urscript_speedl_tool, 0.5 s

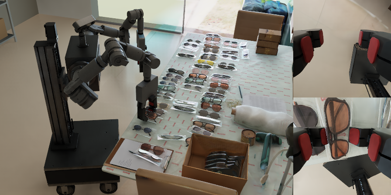R 4 1309 1683, 0 100 1, -58 0 -82, 17. L -46 1280 2316, 0 100 0, 10 0 -100, 106. Base. Head -40 40. Camera 1324, 0 56 83, 100 0 0

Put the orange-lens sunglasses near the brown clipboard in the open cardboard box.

speedl(in_tool([0.003, 0.005, -0.044, -0.01, 0.01, 0.00]), a=5) # right
rq_move(224) # right
speedl(in_tool([0.000, 0.000, 0.000, 0.00, 0.00, 0.00]), a=5) # left
rq_move(0) # left
set_base([0.000, 0.000, 0.000])
set_head([0.00, 0.00])
